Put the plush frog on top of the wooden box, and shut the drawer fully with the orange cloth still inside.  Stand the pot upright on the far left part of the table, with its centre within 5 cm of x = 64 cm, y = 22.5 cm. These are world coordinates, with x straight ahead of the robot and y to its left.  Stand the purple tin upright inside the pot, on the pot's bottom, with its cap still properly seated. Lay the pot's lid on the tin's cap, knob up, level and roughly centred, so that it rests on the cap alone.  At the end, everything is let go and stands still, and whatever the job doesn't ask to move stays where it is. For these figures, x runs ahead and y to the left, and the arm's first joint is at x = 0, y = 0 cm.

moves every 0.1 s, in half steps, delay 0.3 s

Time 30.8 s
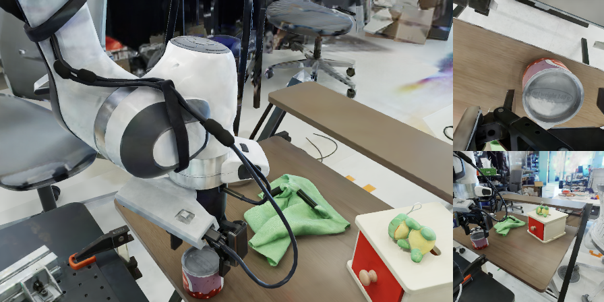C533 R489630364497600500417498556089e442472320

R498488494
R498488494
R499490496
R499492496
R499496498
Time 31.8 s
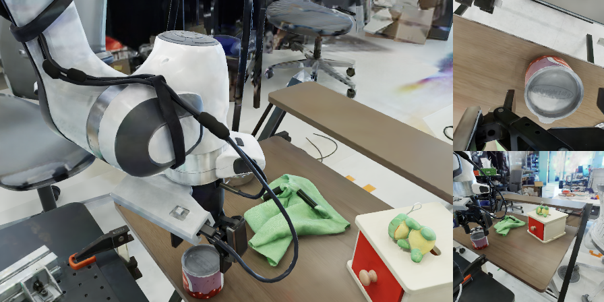C533 R490628363501600500418501557089e441471320

R505536502
R506536504
R505534507
R506526510
R509520512
R509516512503500501494
R508514510503500501494
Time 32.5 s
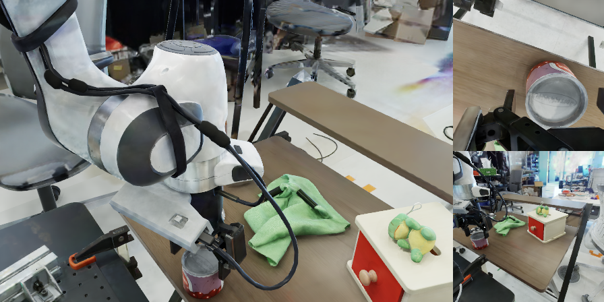C533 R489631362501600499418501557089e442472320

R508514510503500501492
R507514508
R507514506503500501460
R504512505501500502460
R503508501500500500460
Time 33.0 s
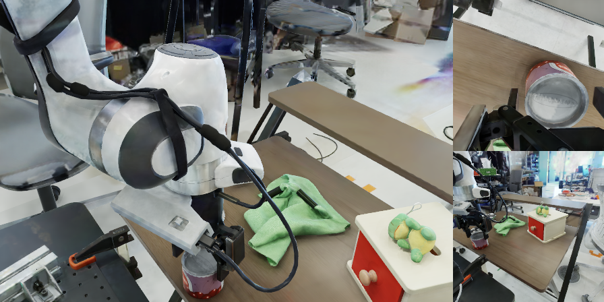C533 R490632363501600500418501557078e443472321

R502502499500500500460
R500470504500500500460
R500440511500500500460
R509418559500500500460
R514402600
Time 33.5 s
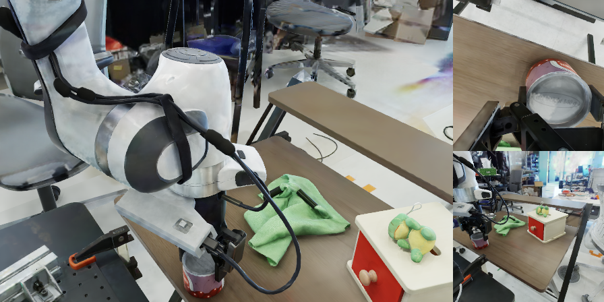C533 R490633364500600500418500557065e444473321

R519412639
R521428664
R518454678
R518478685496502506490
R521500688497502508490
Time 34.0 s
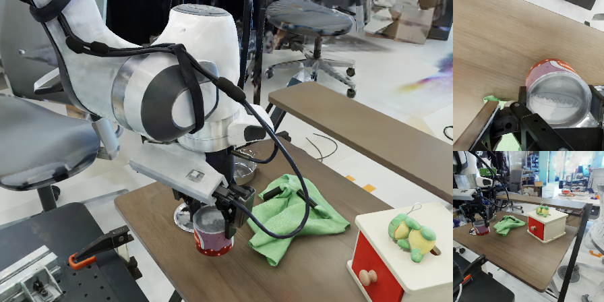C533 R496619386503600501417502556065e442473325

R527514690497502508490
R533526683497502508490
R537532677496502506490
R534538644495502504490
R528542614494502502490
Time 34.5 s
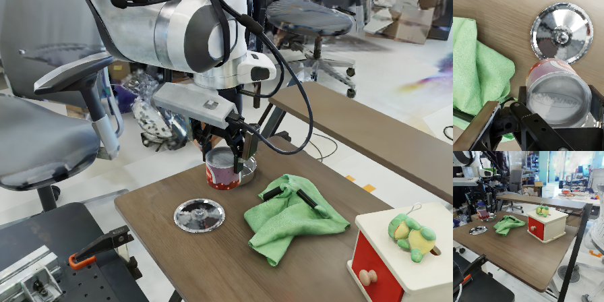C533 R499618421502600502417500556065e447483337

R519530568494502502490
R510516535494500502490
R505500513
R501488504
R496484501
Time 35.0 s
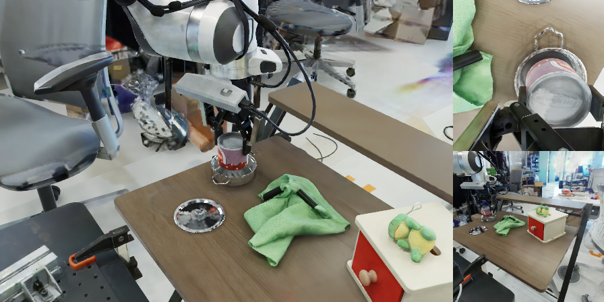C533 R504625438500600502418499557065e453495348

R494484500
R492488501
R491492499
R495494498
R496496495
